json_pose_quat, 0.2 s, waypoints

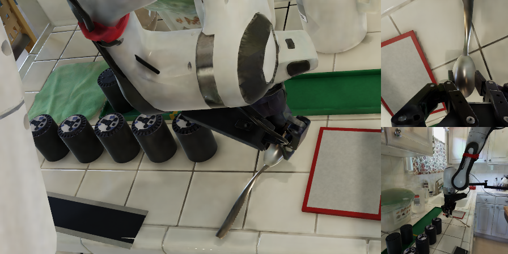R 524 7 42, 2 0 -100, 42 91 1, 36. Camera 0 -202 708, 60 39 -70, 24 -92 -31
{"arm": {"position": [0.524, 0.007, 0.042], "rotation": [0.008, 0.217, 0.976, 0.001], "gripper": 0.036}}

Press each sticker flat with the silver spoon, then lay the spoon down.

{"arm": {"position": [0.522, 0.020, 0.124], "rotation": [0.002, 0.218, 0.976, 0.001], "gripper": 0.000}}
